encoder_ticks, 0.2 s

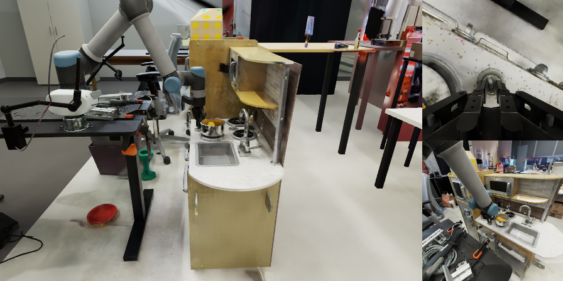R joints -184 -41 106 -155 -90 147, 598 93 99, 0 0 -100, -49 87 0, 15. Camera 637 -1316 612, 2 92 -40, 100 -2 0
-46,1580,3250,290,1026,3715,15

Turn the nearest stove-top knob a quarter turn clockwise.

-45,1580,3248,294,1023,3926,15
